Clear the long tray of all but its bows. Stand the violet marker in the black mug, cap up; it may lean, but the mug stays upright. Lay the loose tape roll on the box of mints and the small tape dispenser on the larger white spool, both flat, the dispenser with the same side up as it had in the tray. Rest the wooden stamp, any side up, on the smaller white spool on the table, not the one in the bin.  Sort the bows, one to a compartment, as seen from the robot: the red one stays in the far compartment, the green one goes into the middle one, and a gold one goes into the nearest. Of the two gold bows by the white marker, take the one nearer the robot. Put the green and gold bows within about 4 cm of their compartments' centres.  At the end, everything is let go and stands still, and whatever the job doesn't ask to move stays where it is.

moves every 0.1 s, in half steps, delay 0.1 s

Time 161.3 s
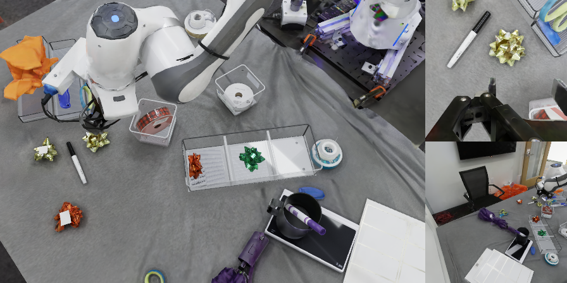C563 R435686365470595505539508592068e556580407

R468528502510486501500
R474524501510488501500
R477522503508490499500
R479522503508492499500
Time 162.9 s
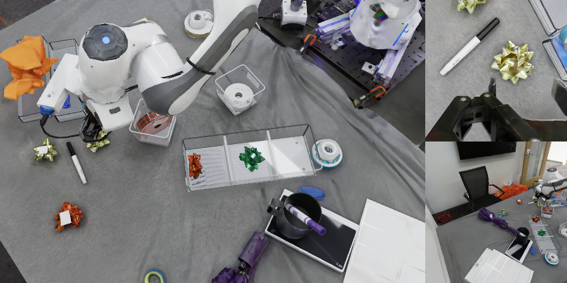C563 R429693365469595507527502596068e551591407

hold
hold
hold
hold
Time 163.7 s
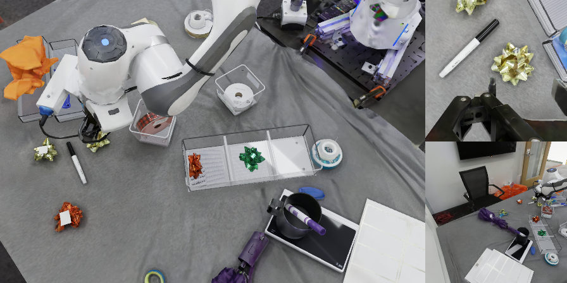C563 R429694365469595508528502596068e550593407

R478556497502494500500
R474564499502494500500
R476548499500494500500
R476540499500494500500
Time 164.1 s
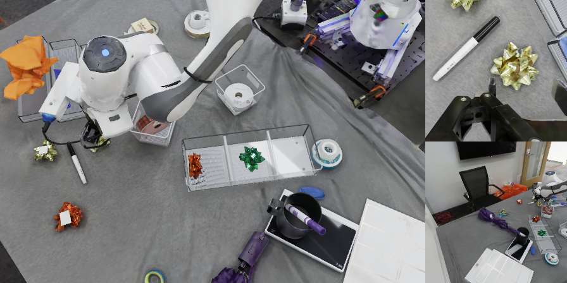C563 R428702365469595508528501596068e549599407

R478532497500494500500
R480528498500494500500
R484526496500494500500
R486526496500492502500
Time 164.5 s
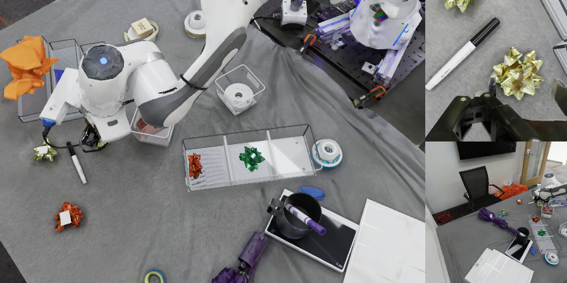C563 R426706366469595508528501596068e547605408

R486522496500492500500
R488520497500492500500
R488520499500492500500
R490520499500492500500
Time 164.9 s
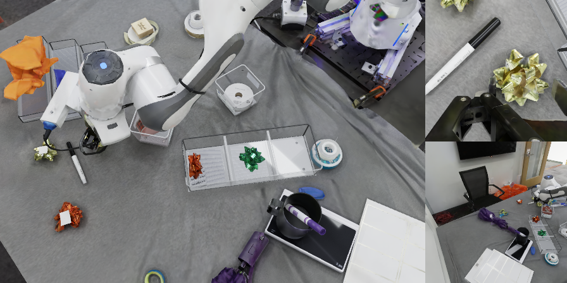C563 R425709366469595509528501596068e547609409

R492514497500494500500
R495510495500494500500
R495504495500494500500
R497502496500494500500
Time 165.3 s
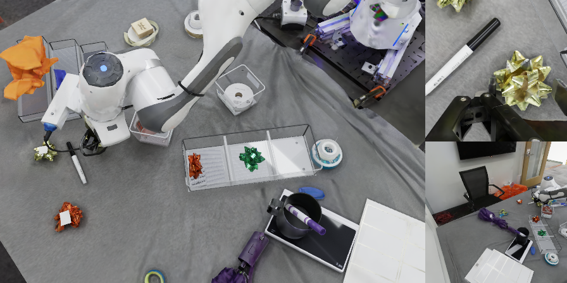C563 R424711366469595508528501596068e546612409

R497500496500494500500
R498502498500494500500
R498502498500494500460
R498502498500494500460
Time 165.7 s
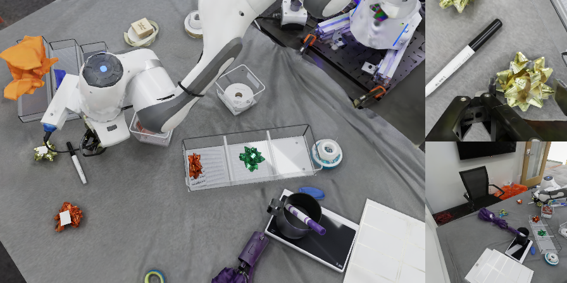C563 R424711366469595508527500596065e546612409

R498502498498496500460
R498500498498498500460
R500500498498500500460
R500500498498500500460
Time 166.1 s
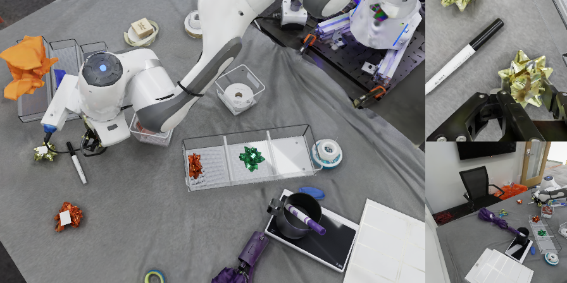C563 R424711366469595508525500597034e546613409

R500500498498500500466
R500502498498500500467
R500502498498500500467
hold
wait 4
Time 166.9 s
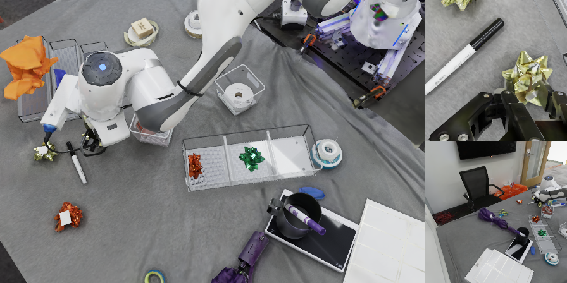C563 R424711366469595507525501597032e546613409

hold
hold
hold
R502490500
R504480500
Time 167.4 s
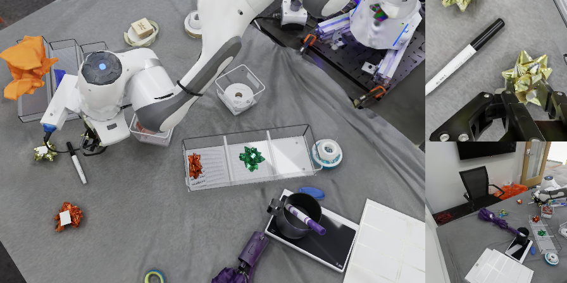C563 R423711365469595507525501597032e546612409

R506466503
R509454505
R513426508
R519406508
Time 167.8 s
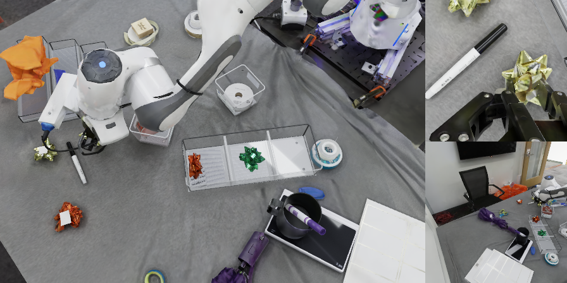C563 R422709365467594506525503597032e546611409

R535390508
R554386507503504494490
R596388504503508492490
R631392502503512490490
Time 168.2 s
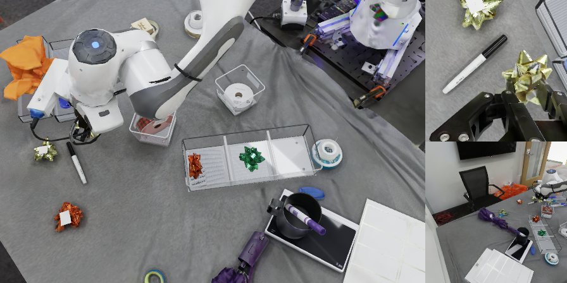C563 R423694364467594504525504597032e549597409

R620422507505512493490
R623440513505512493490
R620456523505514495490
R622464527506514497490
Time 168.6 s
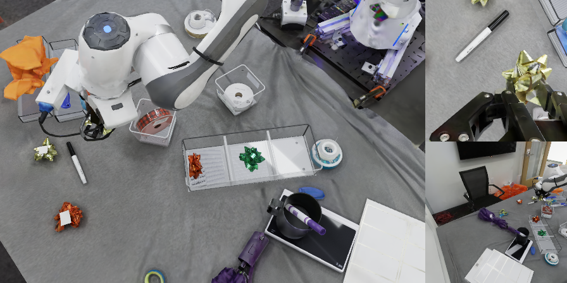C563 R437685360471596504528505596032e555581408

R603468529506512499490
R605468527506512499490
R610470526506512501490
R618472525506512501490
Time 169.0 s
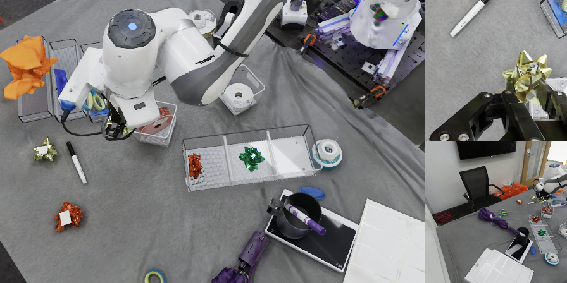C563 R448683359473596505530504595032e560572408

R602474525506512501490
R604476523506512501490
R606476525504512500490
R612478524504512500490
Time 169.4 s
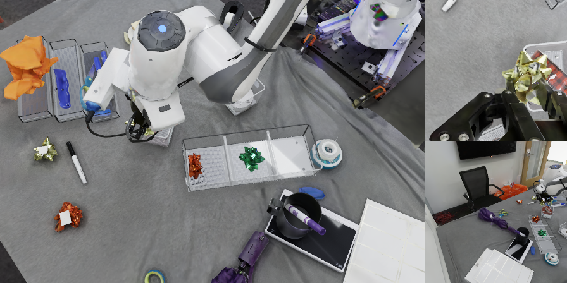C563 R462683358474596506534503594032e567563407

R596478524504512500490
R598478524504512502490
R602478523504512502490
R610478522504512502490
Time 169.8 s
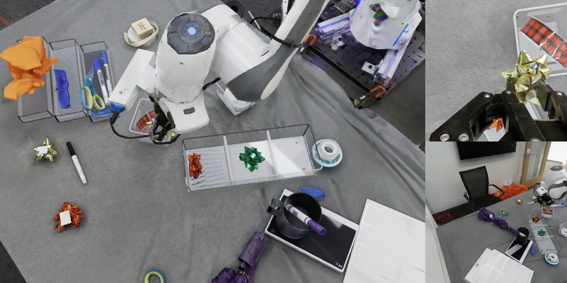C563 R474682357476597507537503593032e573558408

R594478522504510502490
R596478522504510502490
R598478524502512502490
R606480523502512502490
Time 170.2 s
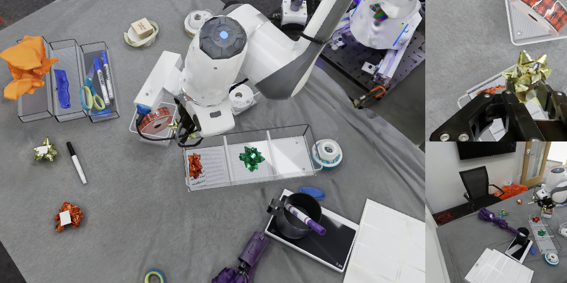C563 R485682356477597507539502592032e578553409

R590480523502512502490
R594478522502512502490
R596478522502512502490
R604478521502512502490
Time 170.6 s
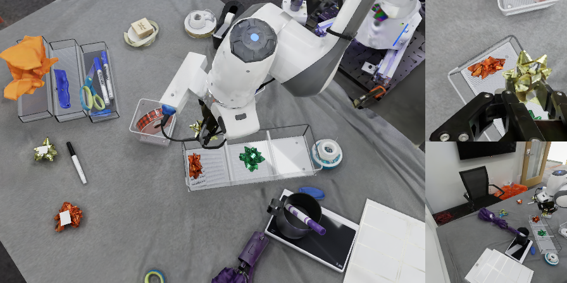C563 R499682354479597508543502590032e584549410

R588480521502510502490
R590480521502510502490
R592482519501510504490
R602484519501512504490
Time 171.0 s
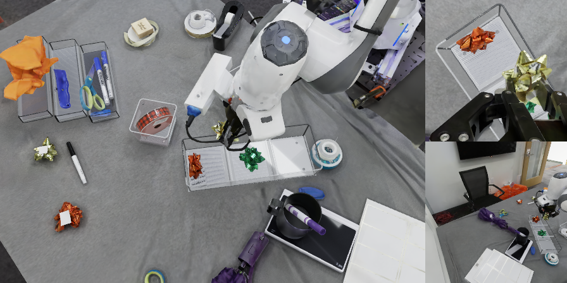C563 R511682353480598509546501589032e589545412

R586484519501510504490
R590490519502510502490
R590494519500510502490
R599498518500512502490
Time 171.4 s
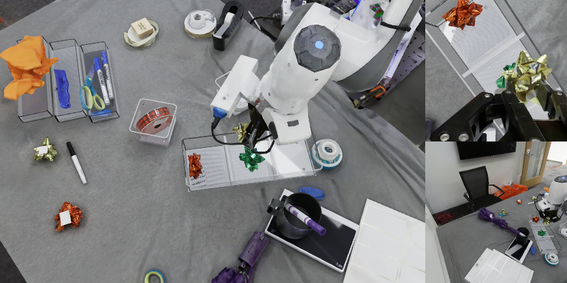C563 R523683352481598510549501587032e594543413

R583496516500510502490
R585502517500510502490
R579506516500510504490
R576508518501510504490
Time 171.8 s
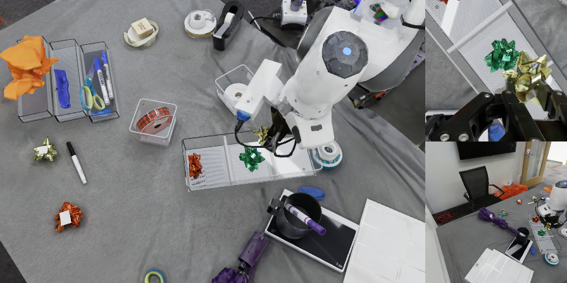C563 R534685351483598510551500586031e596542414

R568508517501508504490
R554502517500508504490
R544500518500508504490
R536498519500508504490
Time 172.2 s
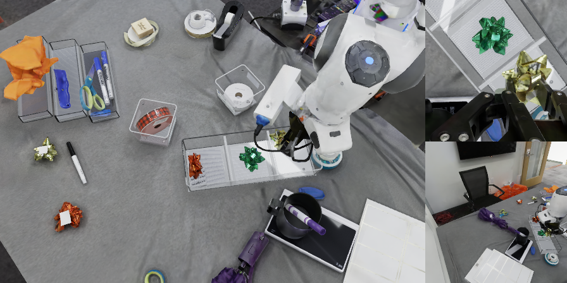C563 R543689351483598511554500584031e598542413

R530498520500506504490
R528496518500506504490
R526496517501504504490
R526498517501504504490
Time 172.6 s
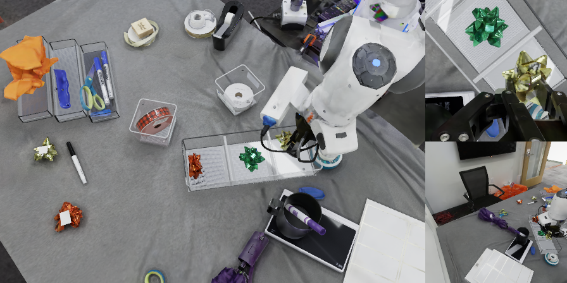C563 R547690351484598511555500584031e599542412

R524498515501504504490
R522498517501506504490
R516496516500504504490
R510494517500504504490
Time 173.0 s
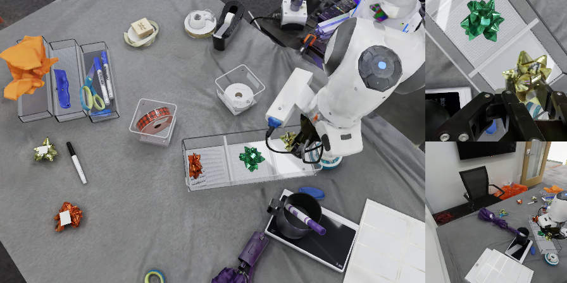C563 R549691351484598511555500583031e599542412

R508494517501504504490
R506492517501504504490
R506492517501504504490
R506492517
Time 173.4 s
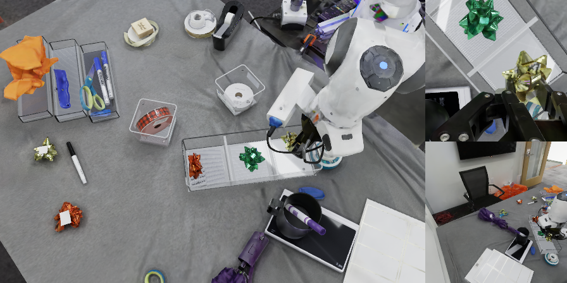C563 R549691351484598511556500583031e599541412

R504490513
R503490508
R501492504
R498494504
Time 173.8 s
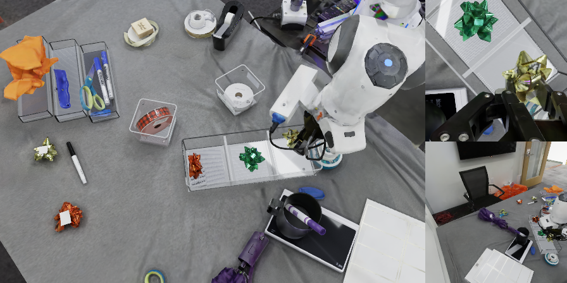C563 R550690353483598511557500582031e600541413

R498498502
hold
hold
hold
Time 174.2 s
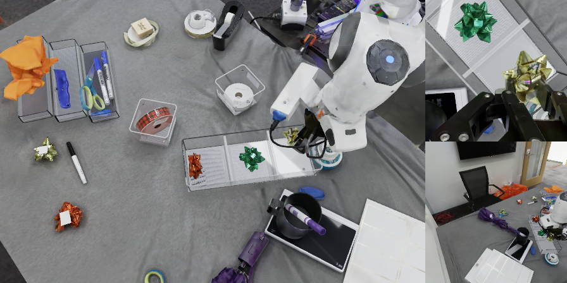C563 R550690353483598511557501582031e600540414

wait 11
R496522498
R497540496
R495558495
R495568489
R494560487
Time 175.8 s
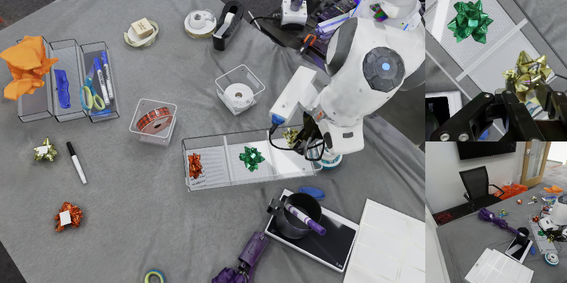C563 R551694354483598513556498583031e599542411

R494554485494502503490
R494544483494502503490
R496536483494502503490
R496526485494502501490
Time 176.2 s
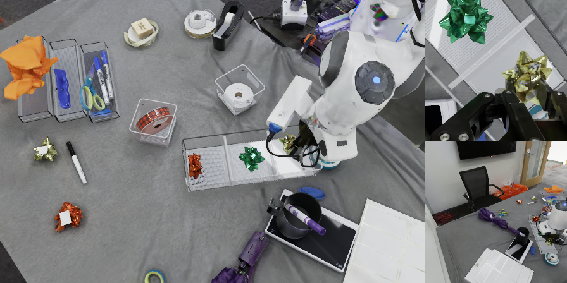C563 R550702354483598514556498583031e596546406

R498522486494502501490
R498520488494502501490
R498520488494502501490
R497520490494502501490
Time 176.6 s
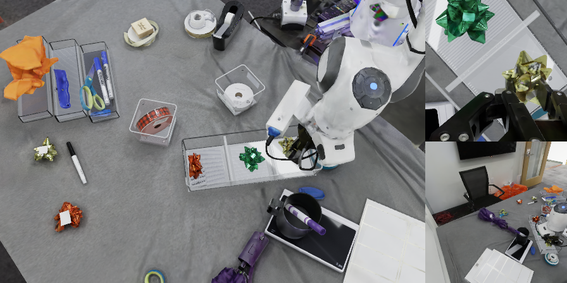C563 R550705354483598514556498583031e596548403

R499522490494502501490
R499520490494502501490
R499516488494502501490
R499510488494502501490
